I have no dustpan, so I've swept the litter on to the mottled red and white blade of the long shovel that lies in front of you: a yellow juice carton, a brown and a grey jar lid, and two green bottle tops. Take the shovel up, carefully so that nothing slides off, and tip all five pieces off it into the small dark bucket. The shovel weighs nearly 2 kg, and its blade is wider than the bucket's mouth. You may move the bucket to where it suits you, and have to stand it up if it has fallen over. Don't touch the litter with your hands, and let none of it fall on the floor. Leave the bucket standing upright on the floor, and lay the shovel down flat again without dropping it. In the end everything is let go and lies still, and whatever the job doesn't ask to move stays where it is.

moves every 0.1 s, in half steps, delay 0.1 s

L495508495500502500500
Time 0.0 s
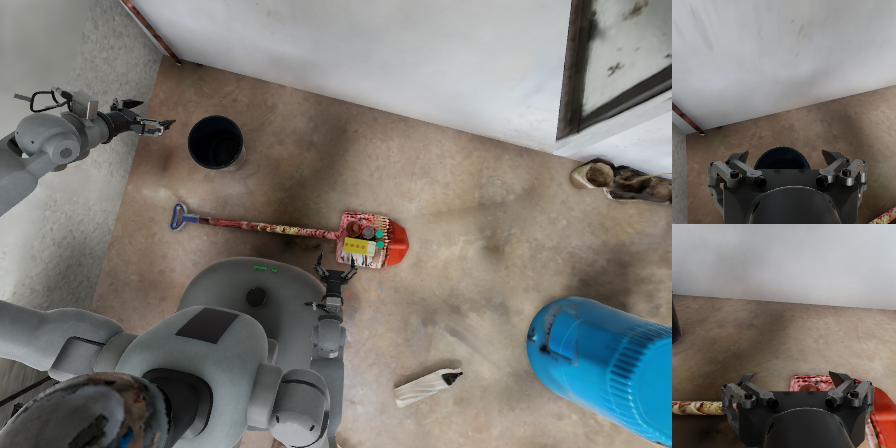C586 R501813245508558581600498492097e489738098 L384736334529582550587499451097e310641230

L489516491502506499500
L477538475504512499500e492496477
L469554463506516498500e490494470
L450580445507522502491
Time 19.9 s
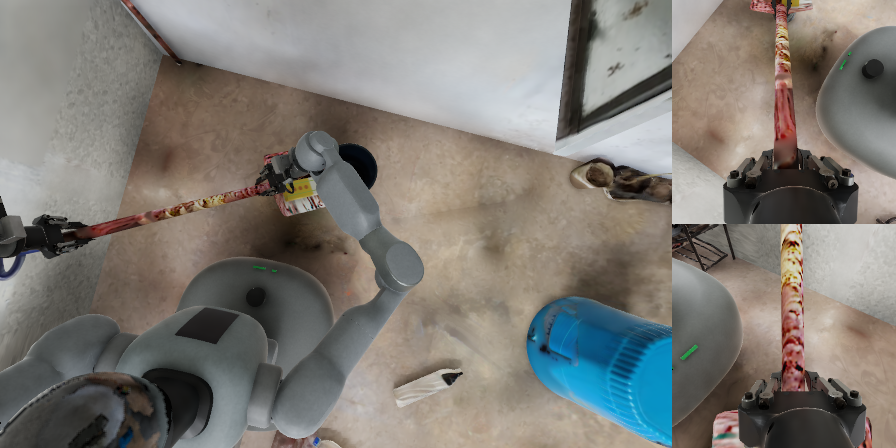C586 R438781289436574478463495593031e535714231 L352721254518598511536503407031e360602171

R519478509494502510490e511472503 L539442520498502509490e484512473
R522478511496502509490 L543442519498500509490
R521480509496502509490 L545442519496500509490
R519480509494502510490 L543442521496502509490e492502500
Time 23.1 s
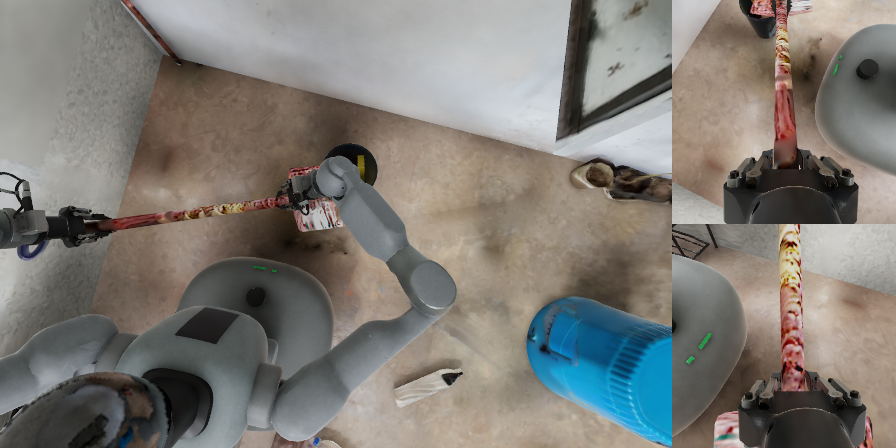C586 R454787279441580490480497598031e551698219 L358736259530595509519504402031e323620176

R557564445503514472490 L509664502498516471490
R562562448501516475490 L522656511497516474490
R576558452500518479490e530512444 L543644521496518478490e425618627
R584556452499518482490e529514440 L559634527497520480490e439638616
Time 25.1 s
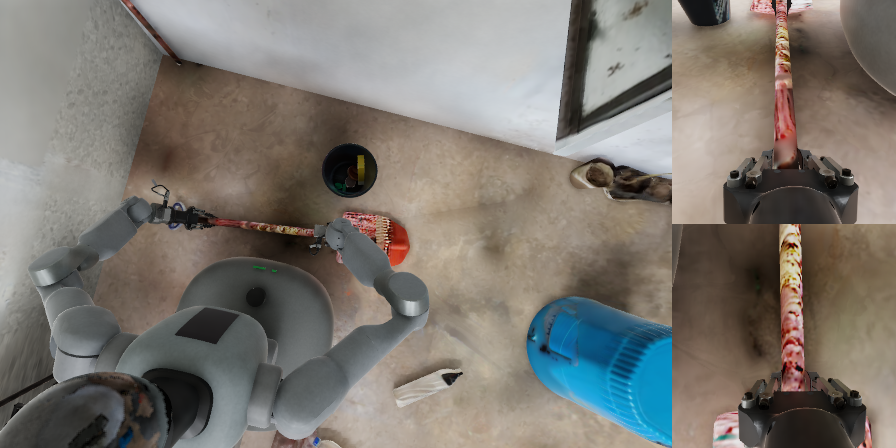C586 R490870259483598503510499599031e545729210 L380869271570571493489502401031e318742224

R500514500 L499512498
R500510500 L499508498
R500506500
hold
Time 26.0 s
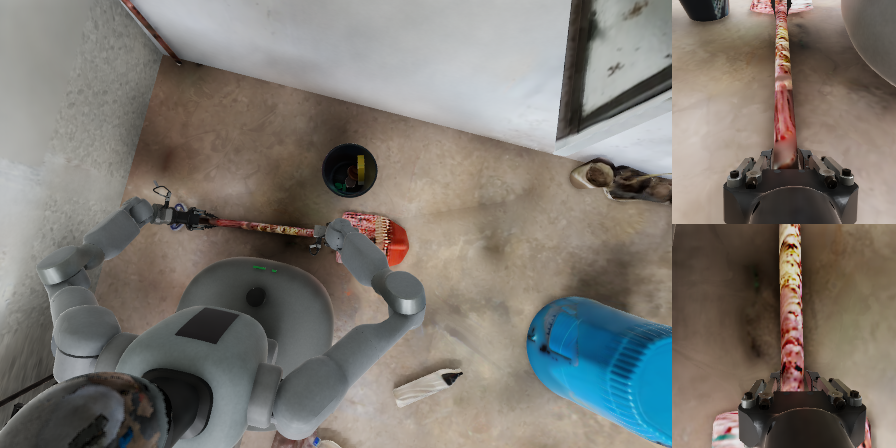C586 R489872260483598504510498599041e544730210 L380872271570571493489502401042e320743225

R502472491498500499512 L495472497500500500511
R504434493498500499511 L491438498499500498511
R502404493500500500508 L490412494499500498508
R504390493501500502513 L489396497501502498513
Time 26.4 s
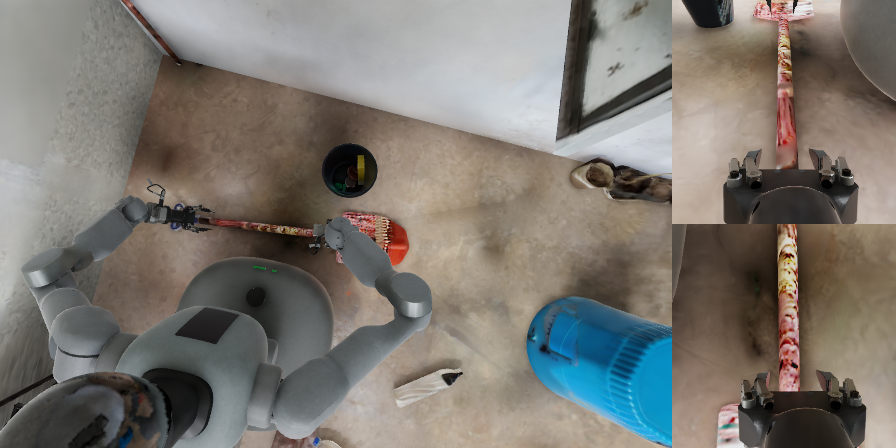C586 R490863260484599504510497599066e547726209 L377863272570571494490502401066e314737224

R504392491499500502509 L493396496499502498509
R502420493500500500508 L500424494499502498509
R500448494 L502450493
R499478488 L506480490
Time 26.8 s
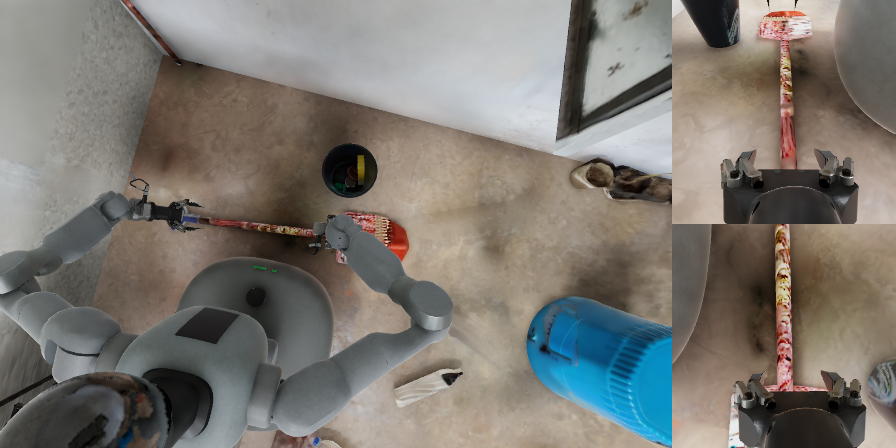C586 R491844261483598505510497599077e555715205 L374845273570571495489503401078e304723222

R502494493 L503494495
R500502494 L503502495
R500502494 L503502495
R500502494 L501502496
R500502494 L501502496
R501502496 L501502496
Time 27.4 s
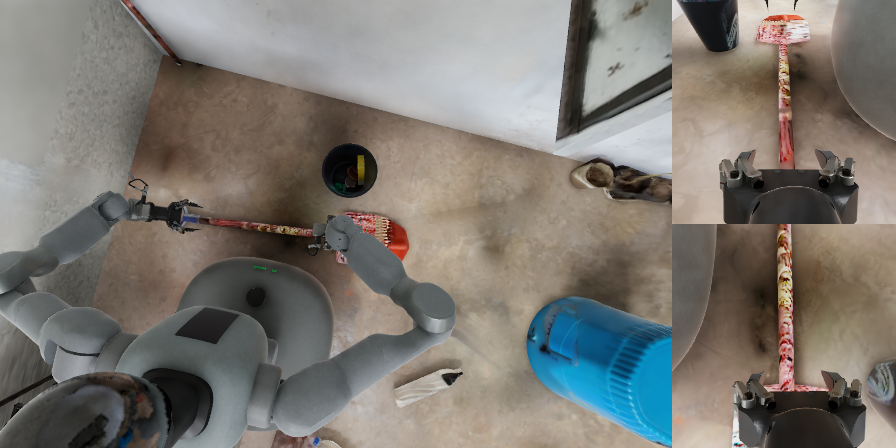C586 R491842260483598505510497599078e555714205 L374844272570571494489503401079e303721221

R501502496
hold
hold
hold
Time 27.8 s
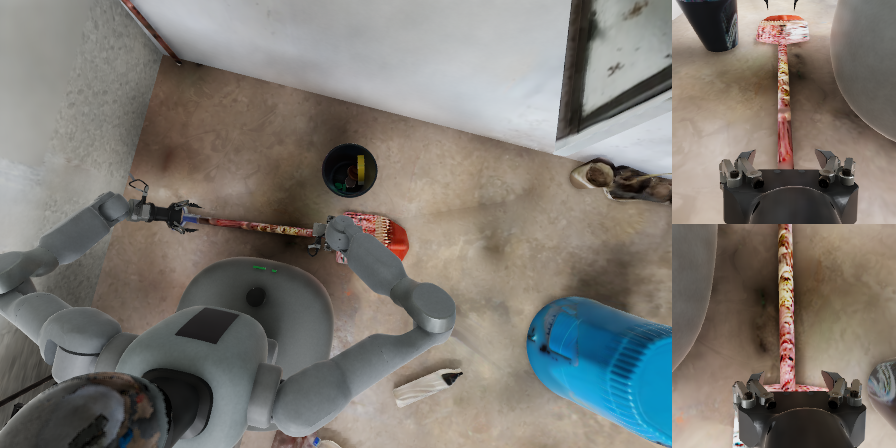C586 R491842260483598504510497599078e555714205 L374844272570571494489502401079e303721221

hold
hold
hold
hold
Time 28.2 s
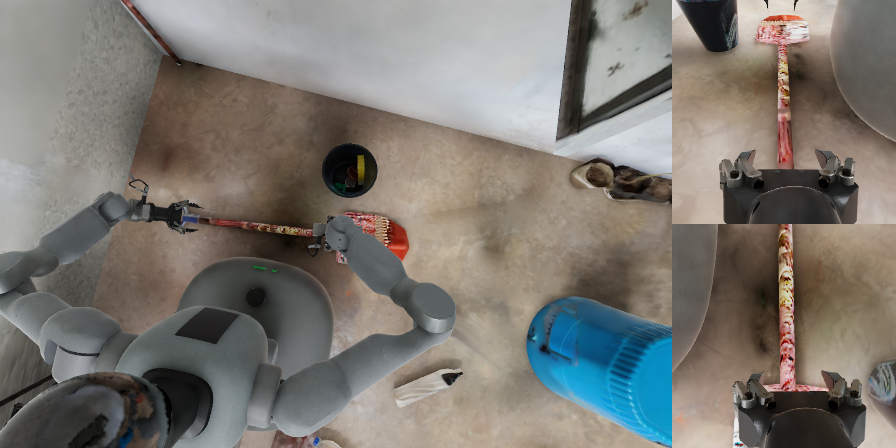C586 R491842260483599504510497599078e555714205 L374844272570571494489502401079e303721221

hold
hold
hold
hold
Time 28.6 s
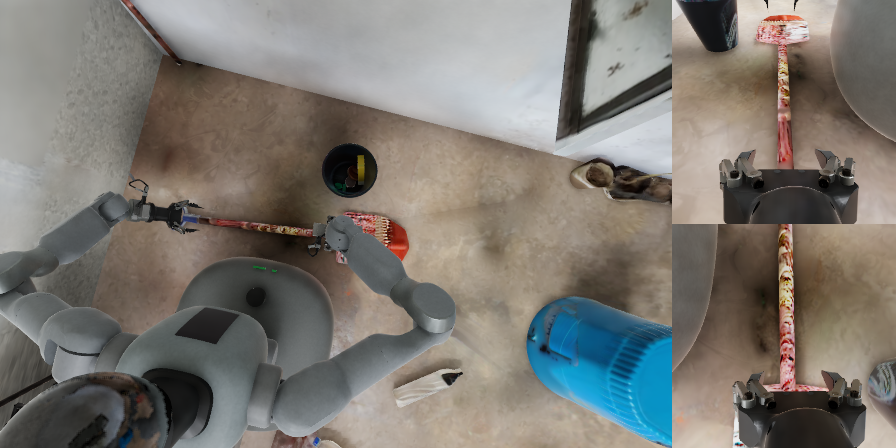C586 R491842260483599504510497599078e555714205 L374844272570571494489502401079e303721221

hold
hold
hold
hold
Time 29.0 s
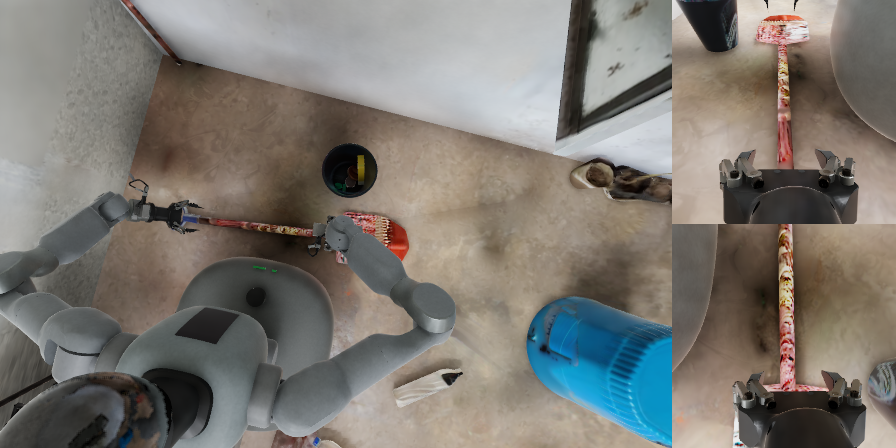C586 R491842260483599504510497599078e555714205 L374844272570571494489502401079e303721221

done
